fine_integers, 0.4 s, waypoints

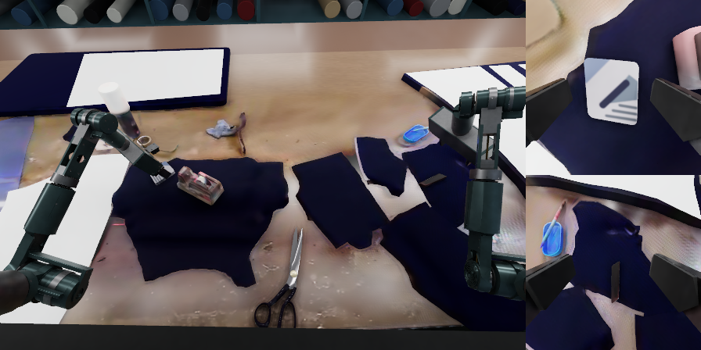R 625 -557 141, 29 -55 -79, -89 -46 -1, 80. L 634 355 40, 27 -23 -94, -65 -76 0, 80. Base. Head 0 52. Camera 111 1 674, 62 1 -79, 2 -100 0
62504,-55666,14122,22973,-14004,7990,8000,63359,35467,4028,27916,-10390,5068,8000,0,0,0,84,9068

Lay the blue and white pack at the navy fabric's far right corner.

62509,-55665,14126,22988,-13989,7992,7912,63337,35425,1936,28049,-10099,5156,8000,-1,0,1,84,9062
